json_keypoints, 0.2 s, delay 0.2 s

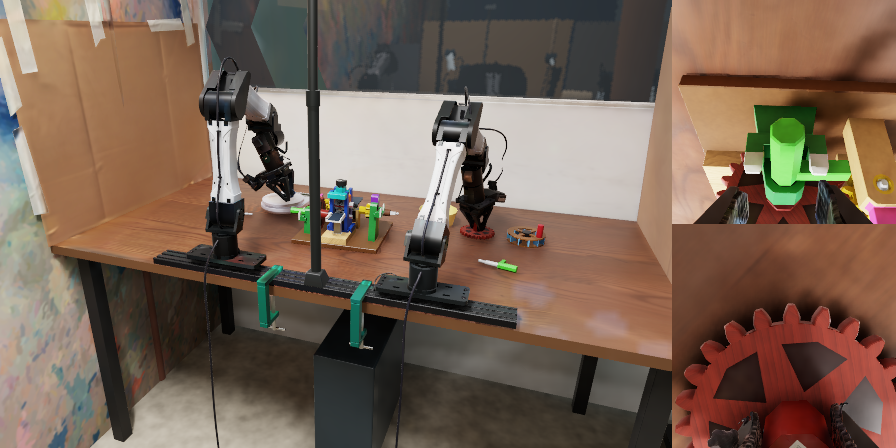R 478 -328 29, 20 -17 -97, -67 -74 -1, 25. L 291 210 119, 4 -41 -91, 100 9 0, 32. Camera -982 -405 575, 88 32 -36, 34 -94 0
{"right": {"points": [454.5, -307.5, 145.0, 493.6, -311.1, 29.4, 463.4, -344.5, 29.0]}, "left": {"points": [286.2, 259.2, 227.9, 316.5, 212.4, 118.5, 264.5, 207.8, 118.5]}}

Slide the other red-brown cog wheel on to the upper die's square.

{"right": {"points": [452.4, -305.4, 176.2, 482.7, -317.6, 60.3, 469.3, -332.4, 60.1]}, "left": {"points": [278.9, 248.9, 236.9, 308.9, 204.5, 126.4, 257.3, 208.2, 123.1]}}
